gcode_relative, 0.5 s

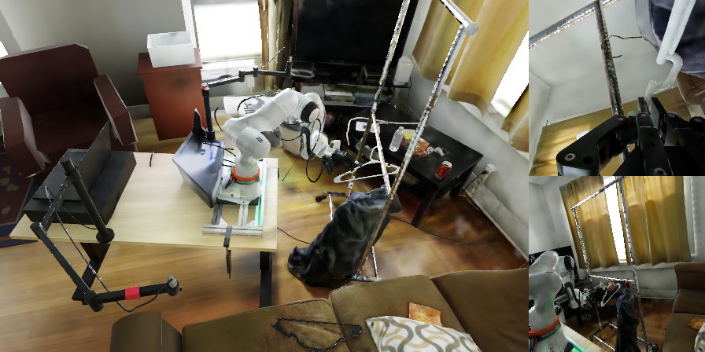R 590 217 354, 70 -69 21, 42 15 -90, 6. Camera 138 -1131 1560, -4 72 -70, 100 5 0

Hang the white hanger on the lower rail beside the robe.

G91 G1 X18.5 Y6.3 Z-19.7 A-0.1 B0.0 C0.3 S0.0
